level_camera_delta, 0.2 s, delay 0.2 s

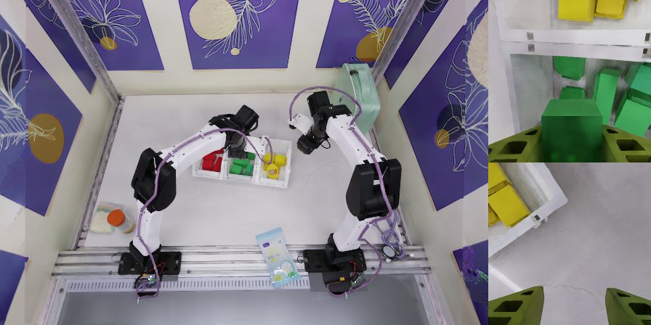R 226 809 550, -5 96 29, 67 -18 72, 40. L -11 830 541, 18 92 35, -11 37 -92, 31. Camera 946, -1 86 50, 100 1 0

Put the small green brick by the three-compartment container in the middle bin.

R500500500500500500499 L504496500500501497488
